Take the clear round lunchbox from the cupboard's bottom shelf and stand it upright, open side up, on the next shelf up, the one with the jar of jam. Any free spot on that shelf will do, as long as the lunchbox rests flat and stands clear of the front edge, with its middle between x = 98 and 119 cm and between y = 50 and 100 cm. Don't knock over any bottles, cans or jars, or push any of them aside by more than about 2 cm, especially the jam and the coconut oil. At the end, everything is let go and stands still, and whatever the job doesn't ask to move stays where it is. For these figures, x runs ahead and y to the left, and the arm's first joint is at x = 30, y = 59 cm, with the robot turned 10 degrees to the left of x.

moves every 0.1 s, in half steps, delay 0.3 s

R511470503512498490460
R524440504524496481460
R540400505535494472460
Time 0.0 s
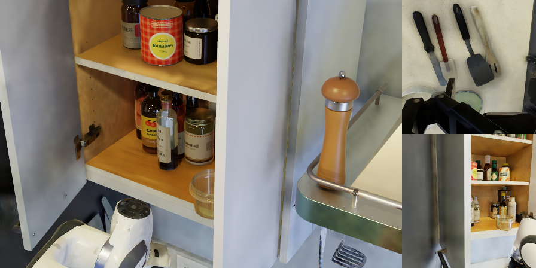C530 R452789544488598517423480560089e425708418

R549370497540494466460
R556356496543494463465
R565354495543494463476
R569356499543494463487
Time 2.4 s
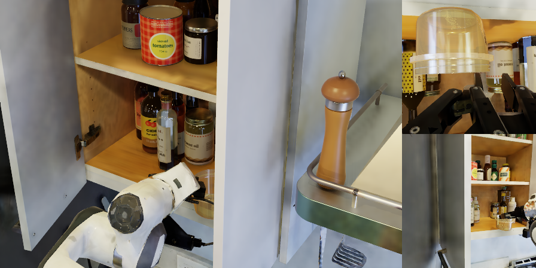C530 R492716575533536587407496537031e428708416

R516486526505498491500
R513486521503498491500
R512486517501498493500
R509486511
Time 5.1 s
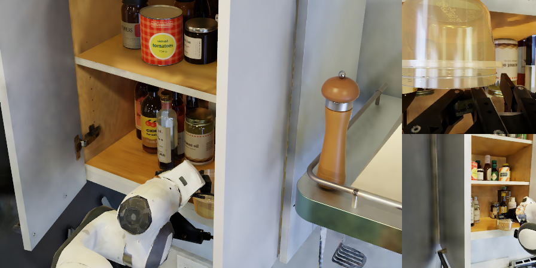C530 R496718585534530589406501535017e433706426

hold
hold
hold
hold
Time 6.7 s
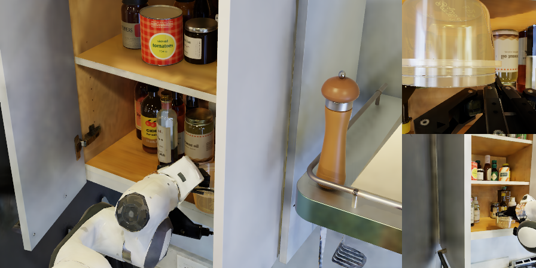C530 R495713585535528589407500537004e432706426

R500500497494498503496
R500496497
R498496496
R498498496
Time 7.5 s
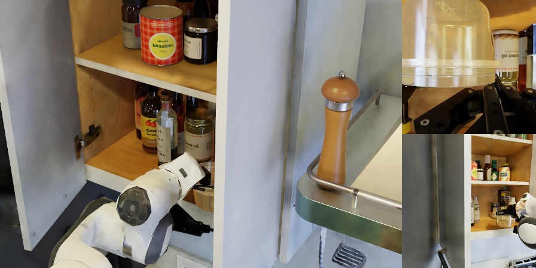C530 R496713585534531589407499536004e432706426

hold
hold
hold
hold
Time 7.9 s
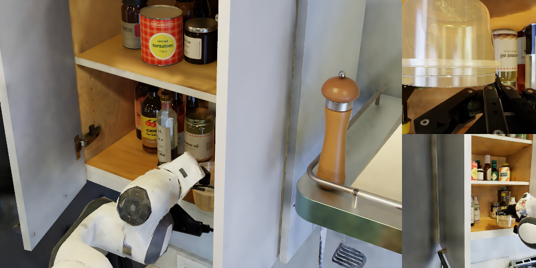C530 R495713585534531589407499536004e432706426

hold
hold
hold
hold
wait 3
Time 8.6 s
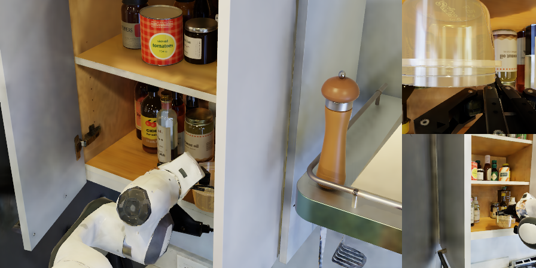C530 R495713585534531589407500536004e432706425

hold
R488486481
R472472460
R451444432
R437422410
R432398406
R435386408
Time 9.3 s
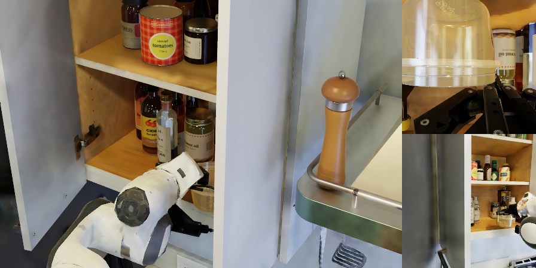C530 R493710582533530589406500535004e430707421

R447374431
R460362454
R478350482
R489344503
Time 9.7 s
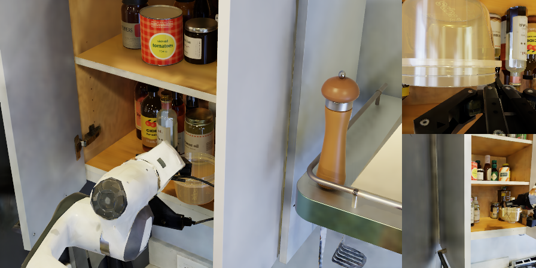C530 R482693568532530590406501533004e424710410

R498340520
R501338531
R503336541
R506332547
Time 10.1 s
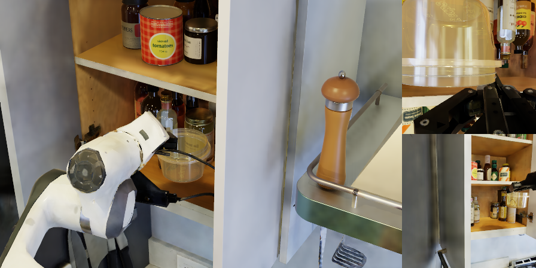C530 R477672561532530590406501533004e422711408

R517338566
R531342584
R533388581
R547426596
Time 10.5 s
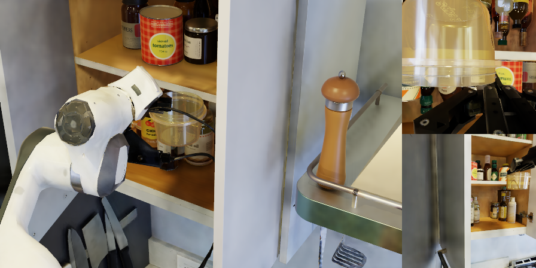C530 R475649562532530590406501534004e425708418

R555456605
R561470610
R549476591
R551486589
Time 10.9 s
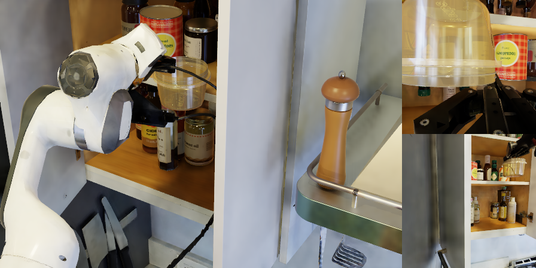C530 R479637570533531589406502534004e431705435

R552492590
R554498592
R548498581
R546500576504500501496
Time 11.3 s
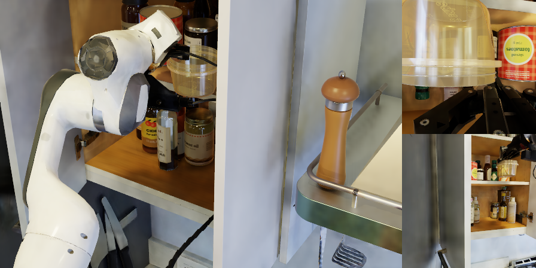C530 R486636582533532589406501535004e437706448

R542500567
R538500558
R533500553
R527498542
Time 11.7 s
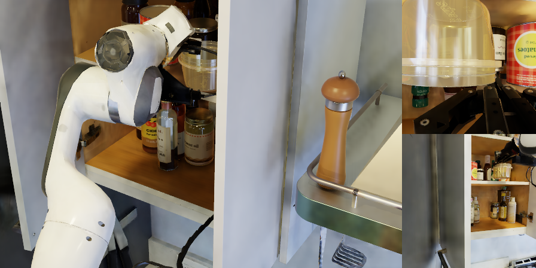C530 R491638591534532589406501535004e442709460

R522502535
R518506531
R518510528
R516510526
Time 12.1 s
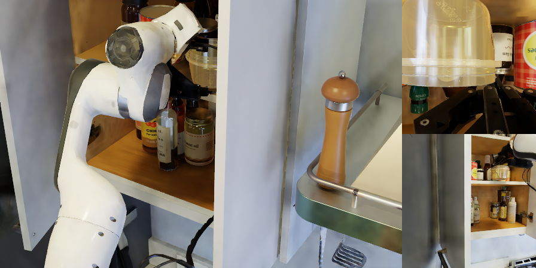C530 R494639596534531589406500535004e446712467

R515506525
R513508524
R513508524
R512506522
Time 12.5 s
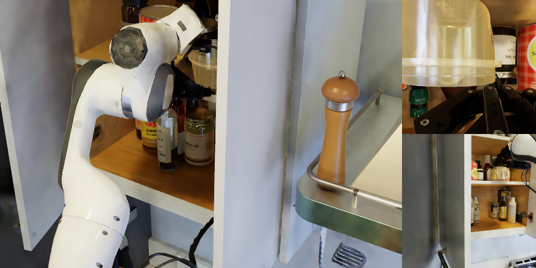C530 R496640598534532588407501536004e446713469

R511506521
R508504518
R506502517
R506502517
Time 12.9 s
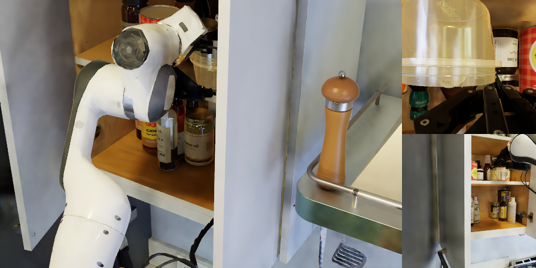C530 R496641598534532588407501536004e447713469

R505502515
R506502514
R503502511
R502502507
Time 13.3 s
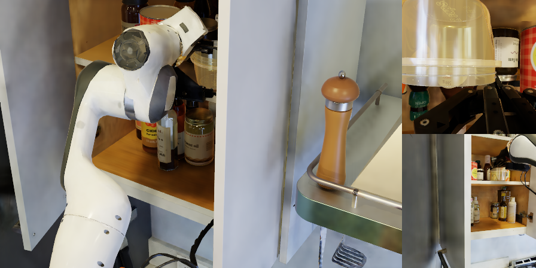C530 R497641599534531589407501536004e447713469

R499502504
R497502503
R497502503
R497502503
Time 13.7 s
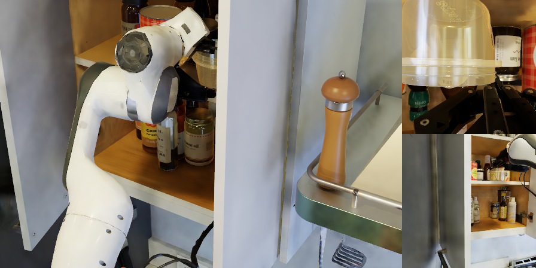C530 R497641600534530589406500535004e447713469

hold
R499502501499500501526
R499502501499500501526
R499502501499500501525
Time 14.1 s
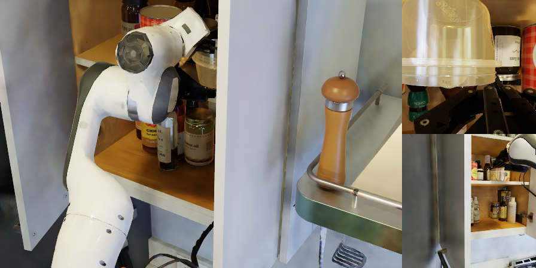C530 R497641600533530589406500535004e447714469

R500498497500500500514
R500494494
R498494493
R500496494
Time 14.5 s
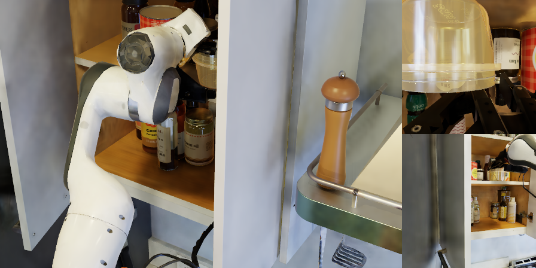C530 R497642601533530589406500535031e447714470

R500498494
R500502497
hold
hold
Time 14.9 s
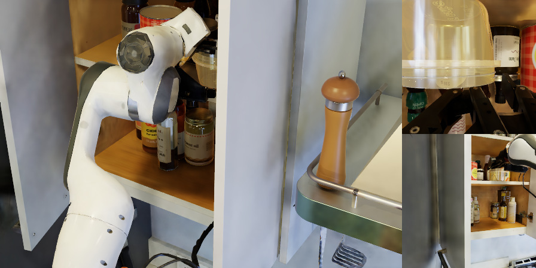C530 R497641601533530590406500535031e447714469

hold
R494490480
R489478462
R478468438
R474462420
R472466416
R480480434
R484490444
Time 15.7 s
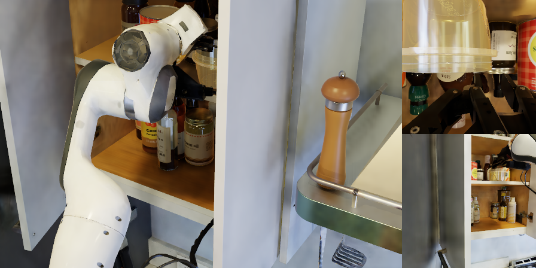C530 R495637595533529590406500534031e446712466

R490498455
R495500459
R496502463
R498502468
